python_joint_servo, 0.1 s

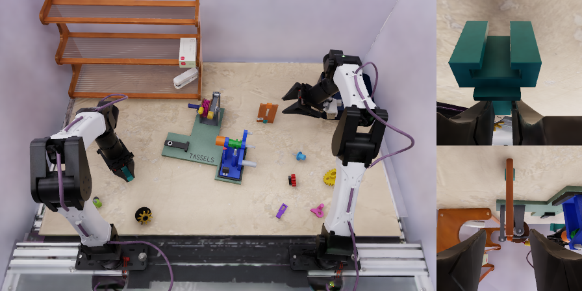R joints -5 135 123 -76 -30 90, 475 -231 108, 5 49 -87, -100 9 0, 49. L joints 3 101 63 -59 4 -32, 245 287 44, -12 -8 -99, 59 -81 -1, 18. Camera -154 12 966, 48 -1 -88, 0 -100 1
right.servo_j([-0.092, 2.364, 2.144, -1.331, -0.518, 1.574])
right.gripper.move(0.049)
left.servo_j([0.059, 1.761, 1.108, -1.035, 0.073, -0.563])
left.gripper.move(0.018)

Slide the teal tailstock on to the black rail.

left.servo_j([0.049, 1.760, 1.112, -1.033, 0.076, -0.572])
left.gripper.move(0.000)
